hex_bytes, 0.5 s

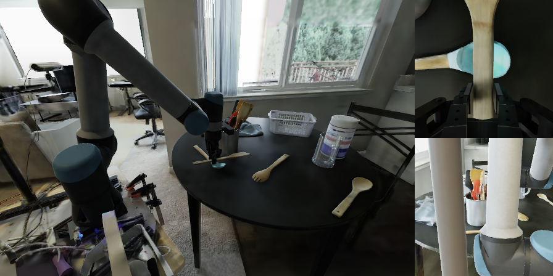R 13 436 653, -3 100 -1, 40 0 -92, 24. Camera 509, -1 45 89, 100 3 0

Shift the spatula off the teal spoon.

8409C29EE7EE7D06A4FFF
